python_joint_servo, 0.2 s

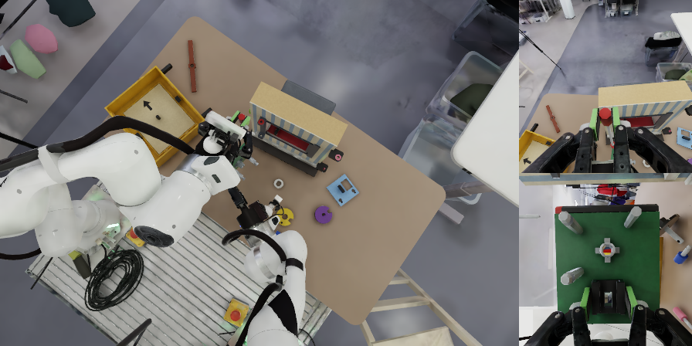R joints 62 -5 -23 -149 147 123 -72, 399 47 193, 39 92 -1, 0 -1 -100, 45. L joints -35 -14 -11 -107 55 122 -74, 520 65 492, 86 12 -50, 15 -99 1, 16. Camera 361 -111 1267, 11 8 -99, 59 -81 0
right.servo_j([1.088, -0.094, -0.403, -2.592, 2.563, 2.139, -1.261])
right.gripper.move(0.045)
left.servo_j([-0.616, -0.246, -0.193, -1.861, 0.959, 2.132, -1.283])
left.gripper.move(0.016)

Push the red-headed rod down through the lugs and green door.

right.servo_j([1.066, -0.039, -0.421, -2.544, 2.527, 2.105, -1.223])
right.gripper.move(0.005)
left.servo_j([-0.598, -0.201, -0.189, -1.811, 0.961, 2.146, -1.266])
left.gripper.move(0.000)
